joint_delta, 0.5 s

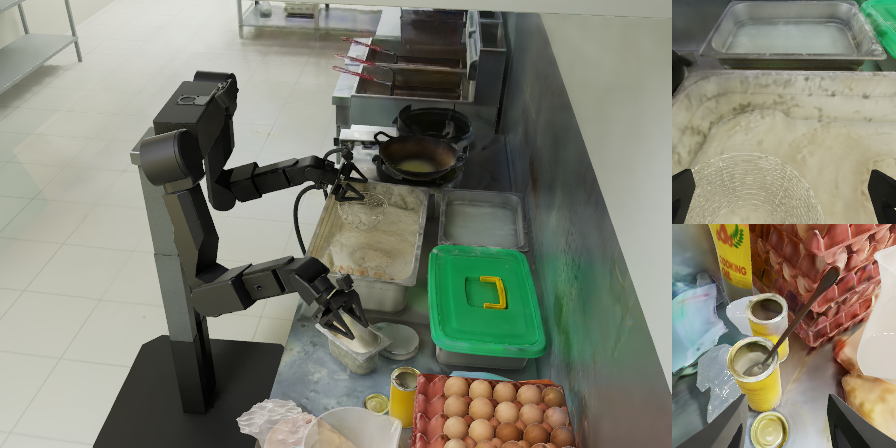R joints -17 13 -20 -100 -1 -14 61, 479 -469 261, 73 -48 -49, -57 -82 -4, 45. L joints -2 -6 1 113 6 0 -42, 440 229 202, 93 -2 -37, -3 -100 -2, 99. Camera 549 -1548 1284, -9 82 -56, 99 11 0

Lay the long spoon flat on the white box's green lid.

R448469367734246570153489
